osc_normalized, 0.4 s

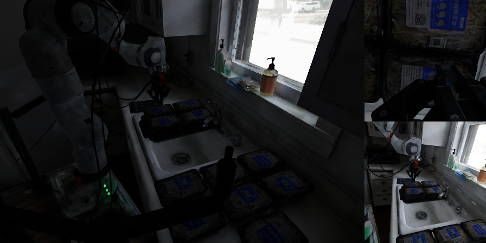R 438 176 174, -2 -1 -100, -99 14 2, 16. Camera -92 -675 673, 54 66 -53, 78 -63 0

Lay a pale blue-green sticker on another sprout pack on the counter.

[-0.130, -0.337, 0.053, -0.005, 0.000, -0.029, 1.00]
